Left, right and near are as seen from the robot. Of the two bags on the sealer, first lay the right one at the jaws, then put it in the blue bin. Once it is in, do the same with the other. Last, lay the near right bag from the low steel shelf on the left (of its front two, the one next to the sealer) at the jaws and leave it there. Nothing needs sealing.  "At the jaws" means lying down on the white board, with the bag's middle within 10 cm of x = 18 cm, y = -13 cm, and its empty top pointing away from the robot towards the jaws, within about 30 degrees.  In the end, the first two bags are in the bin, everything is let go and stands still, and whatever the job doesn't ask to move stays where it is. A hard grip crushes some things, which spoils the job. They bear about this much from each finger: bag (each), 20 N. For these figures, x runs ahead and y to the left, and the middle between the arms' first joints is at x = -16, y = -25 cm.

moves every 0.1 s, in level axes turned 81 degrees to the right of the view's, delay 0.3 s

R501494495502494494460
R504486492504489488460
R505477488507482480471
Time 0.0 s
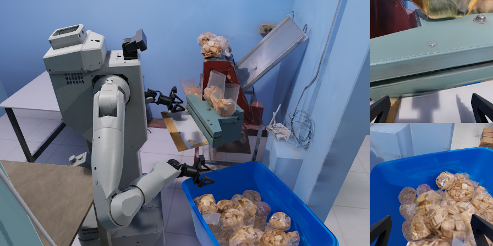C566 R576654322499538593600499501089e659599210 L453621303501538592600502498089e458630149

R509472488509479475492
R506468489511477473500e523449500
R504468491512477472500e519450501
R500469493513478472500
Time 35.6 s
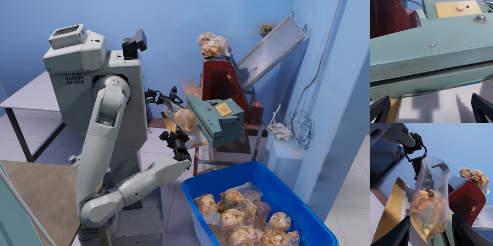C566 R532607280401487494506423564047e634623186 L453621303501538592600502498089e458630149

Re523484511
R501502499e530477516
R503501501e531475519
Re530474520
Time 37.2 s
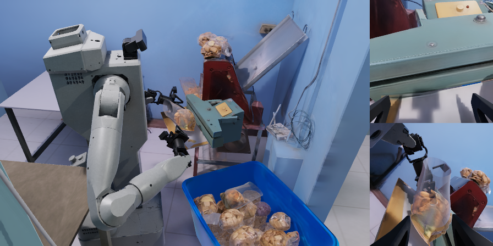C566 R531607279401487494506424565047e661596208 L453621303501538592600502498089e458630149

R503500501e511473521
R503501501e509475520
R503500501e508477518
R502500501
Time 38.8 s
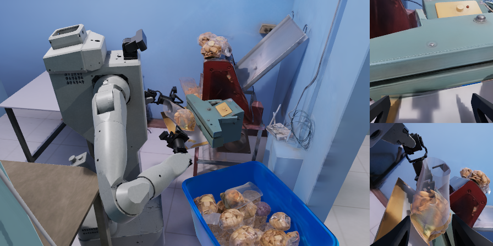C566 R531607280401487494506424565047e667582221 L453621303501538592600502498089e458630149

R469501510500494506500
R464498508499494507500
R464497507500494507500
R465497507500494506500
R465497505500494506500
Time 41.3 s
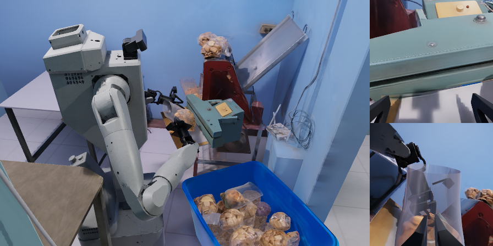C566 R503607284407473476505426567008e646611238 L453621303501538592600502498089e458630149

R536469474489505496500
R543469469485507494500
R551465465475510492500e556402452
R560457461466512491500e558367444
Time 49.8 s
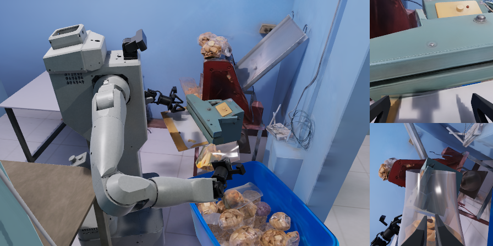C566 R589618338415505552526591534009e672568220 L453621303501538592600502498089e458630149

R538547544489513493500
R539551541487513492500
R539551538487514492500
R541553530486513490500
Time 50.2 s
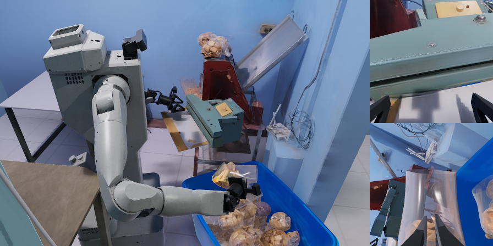C566 R605637356428522566540590514009e667580224 L453621303501538592600502498089e458630149

R541555522486511489500e481529516
R542555507486507487500e485523511
R542559493487504486500
R533562479488500487500
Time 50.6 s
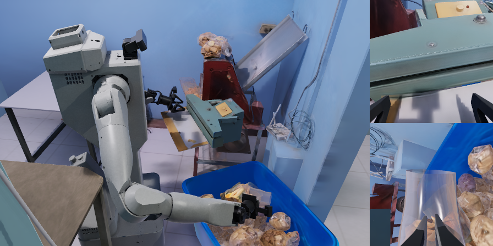C566 R622660368445545570553584488009e661591231 L453621303501538592600502498089e458630149

R532558477491499488500
R520549481494498492500
R510541488497498496500
R503530496
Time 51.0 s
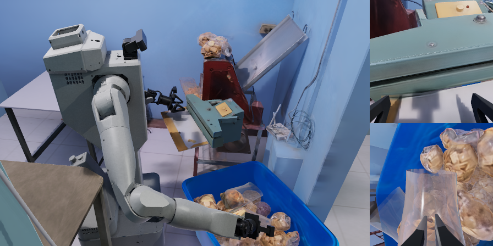C566 R638683365458566563567569472009e657598234 L453621303501538592600502498089e458630149

R501524500499499499500
R501511502
R502501503
R500497503
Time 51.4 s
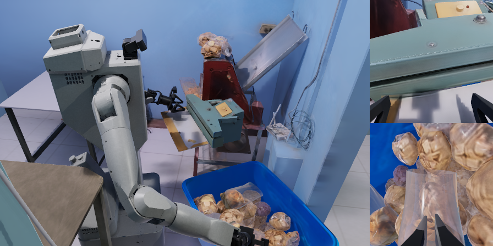C566 R642699359460571559571564471009e653603236 L453621303501538592600502498089e458630149

R501497502
R501497502
R502498502
R501498502
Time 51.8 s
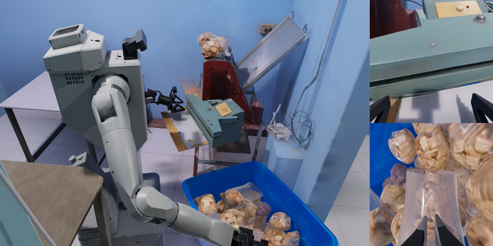C566 R640702359460571558571564471009e651605237 L453621303501538592600502498089e458630149

hold
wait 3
R500501499500500499539
R500501499500500500539
R500500499500500500526
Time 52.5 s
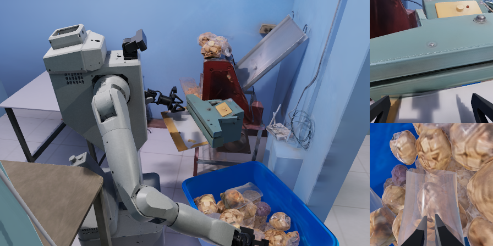C566 R641701360460571559571564471009e651605237 L453621303501538592600502498089e458630149

R502501499500500499506
hold
hold
hold
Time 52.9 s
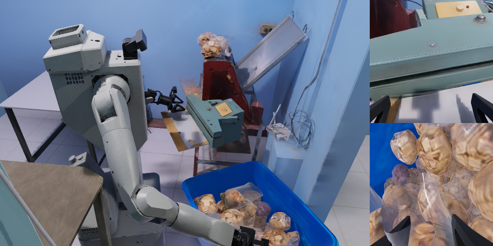C566 R640701360460570559571564472046e651605237 L453621303501538592600502498089e458630149

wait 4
R504490494 L500487510505498499460
R509481487 L499473521510497499460
R516467479 L500455535515496500472
R516475484 L500468525510497500493
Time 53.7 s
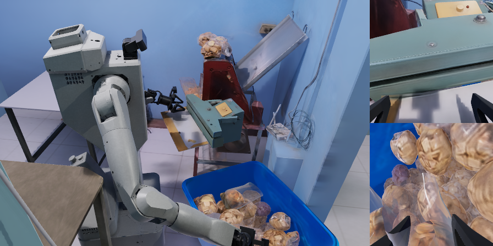C566 R640700360460570558571564472046e652603236 L453620304501538593600502498082e459630150

R516471482 L499462530513497501500e493520538
R511480488 L499476519508498501500e489512524
R502471485 L501463530511501506500
R506477487 L501473521507501506500
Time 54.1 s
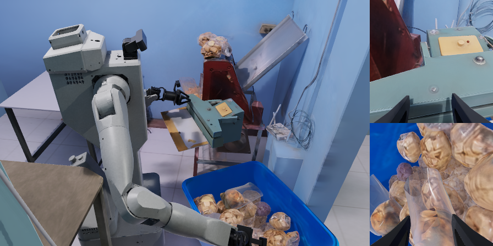C566 R646690354461571559572563471046e660595230 L453607313497523597600501503046e460637161

R508463481 L500459532511501510500e479517550
R515454480 L500451539511504520500
R513444478 L499442547510507531500e419508581
R513449480e518443483 L497447541507510540500e390491576
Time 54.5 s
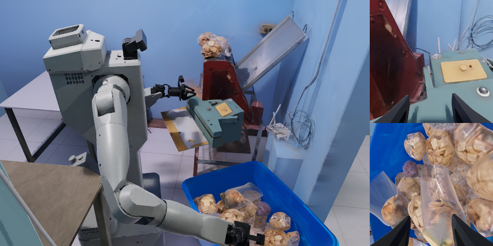C566 R646680349459570558571565472046e665585224 L453597322495512599600507504046e454642173

R510455481e514446486 L496453536504512547500e370472570
R506468483 L494464528502515554500e354450558
R504479487 L491469524500517561500e340428551
R502488495 L485475519500520569500e330405539
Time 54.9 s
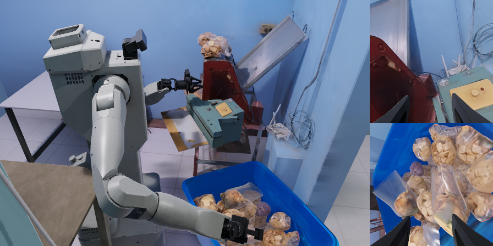C566 R650662343460570559571565472046e672567219 L453583332499502600595530500046e438644190

R497497497 L481479515501523576500e324382530
R496502498 L472485509503525583500e323362515
R497502499 L469489505504526584500e334355505
R498502500 L471493503503526582500e348356500
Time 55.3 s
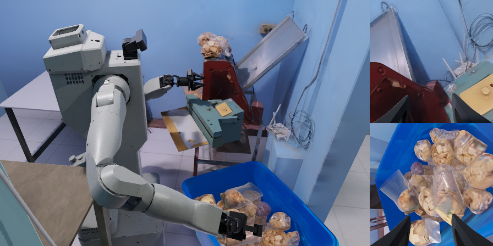C566 R654653339462571559573563472046e675555216 L453580336508503600584554492046e417638196

R498501500 L469497500504526580500e365361492
L468499497505527579500e382367486
L473501497504525571500e400380487
L473505494505524568500e417391482
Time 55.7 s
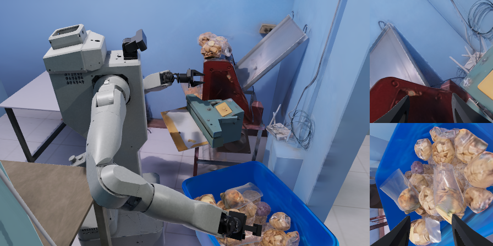C566 R653653339461571559572563472046e675555216 L448578336514503599564576489046e397626196

L475509492505524564500e434405478
L458518484509523565500e459425457
L442528476513523566500e484449441
L422539468516521565500e507473428
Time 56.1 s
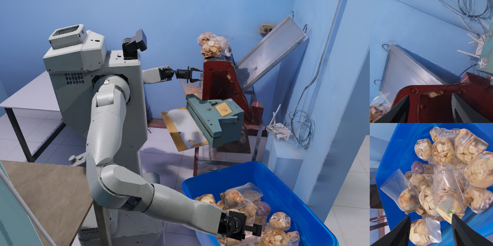C566 R653653339461571559572563471046e675555216 L440576336522505597529595489046e381610192

L405549460518519564500e523489423
L392560454517516562500e533500425
L385571450514512558500e537507432
L386579448510510554500e534507445
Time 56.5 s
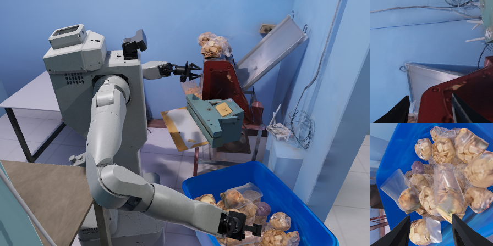C566 R653653339461571559572563471046e675555216 L430575333534501594484599504046e375599182

L388580449508509552500e527504458
L390582450507510553500e516498470
L392584452506510554500e507493480
L398585456505512556500e498489491
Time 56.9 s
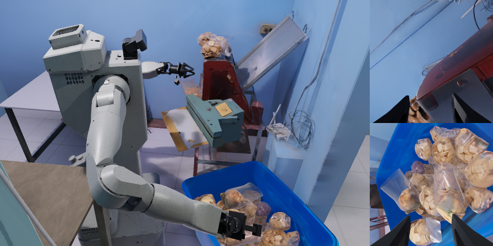C566 R653653339461571559572563471046e675555216 L405585325542500591441576527046e381600168

L403585459505514558500e488482499
L417580466503515554500e480475506
L430572475502516549500e473469512
L454555490500513536500e472470517
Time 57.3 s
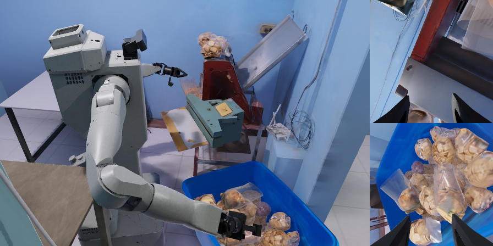C566 R653653339461571559572563471046e675555216 L380602316545511589415537538046e383598163

L478536506500509522500
L499514509500505508500
L500502505500502502500e494493506
L498497501e497495501
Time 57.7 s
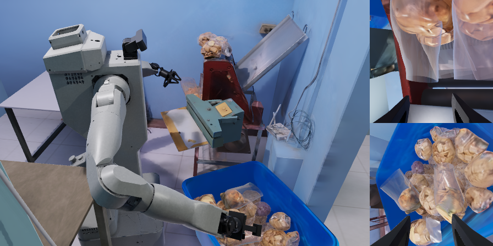C566 R653653339461571559572563471046e675555216 L357626309546533582415488552046e376590166

hold
hold
hold
hold
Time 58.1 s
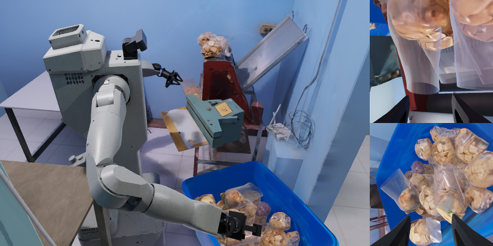C566 R653653339461571559572563471046e675555216 L358627311548535581418485555046e373588169

L507506507500506500489
L514512515500512500489
L520514524499513500494e477481537
L521507531501511501500e475475541
L522507531501509501500
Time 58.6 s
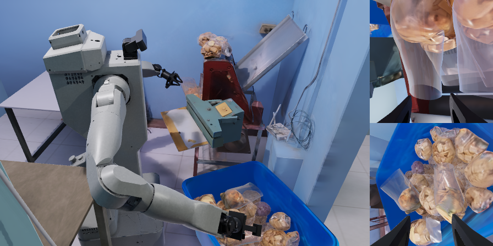C566 R653653339461571559572563471046e675555216 L360631311552535578421485559038e372587172

L524511527499507501500
L516504523501503500500
L511501519e490484521
L505498512e492485514
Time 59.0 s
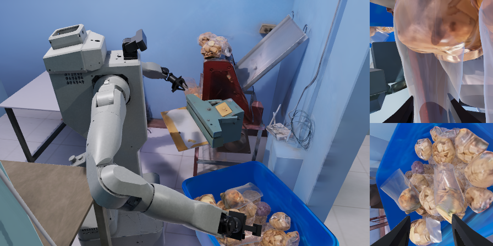C566 R653653339461571559572563471046e675555216 L369637321562536569430486570035e364580185

L503500503
L500498501
hold
hold
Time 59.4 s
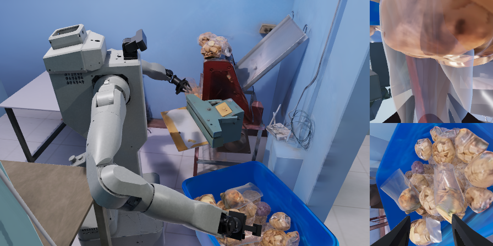C566 R653653339461571559572563471046e675555216 L373638327563535569431486571035e362576192

hold
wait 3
L500500500500500500473
L500500500500500500473
L500500500500500500485
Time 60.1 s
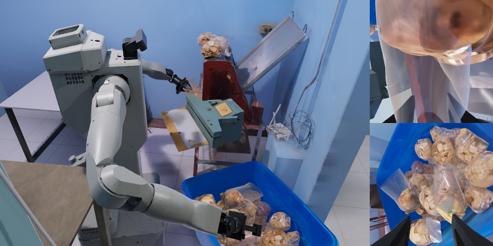C566 R653653339461571559572563471046e675555216 L373637327563535569431485571035e361576192

hold
hold
hold
hold
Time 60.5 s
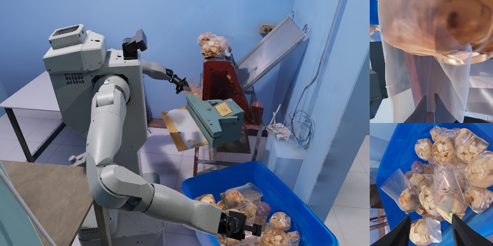C566 R653653339461571559572563471046e675555216 L373637327564535569431485571008e361576192

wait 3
L500491498
L501482497
L501468493499499499500
L503460489499497497500
L499450480497491491500
L495449471494486486500e527527451
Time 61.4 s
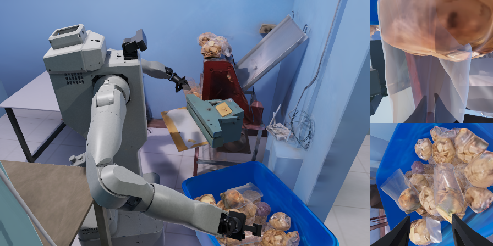C566 R653653339461571559572563471046e675555216 L372633326563536569431486571008e362576189

L490443463492481479500e536536445
L487432461491477474500e542540446
L495414460493476469500e546541450
L505405459494477466500e549545457
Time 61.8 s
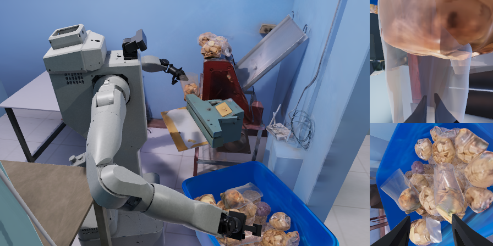C566 R653653339461571559572563471046e675555216 L371615320558534574422497563008e367580177

L533411463494488467500e544545471
L556416469496498470500e537543485
L577431480499509478500e523531498
L585451494503517488500
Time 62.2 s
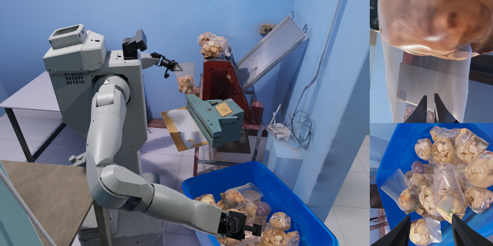C566 R653653339461571559572563471046e675555216 L369595311548526583413525543008e378591164

L580475505502520495500
L575482508501520497500
L576485507501521497500
L579487506500522498500
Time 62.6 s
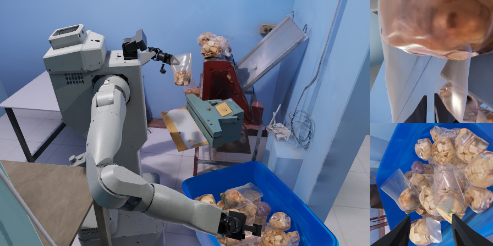C566 R653653339461571559572563471046e675555216 L397573305563515576428547551008e385600163

L578492505498522498500e468475537
L577495504496522499500e464467543
L578505500491522500500e463461549
L584513497487523501500e462453559
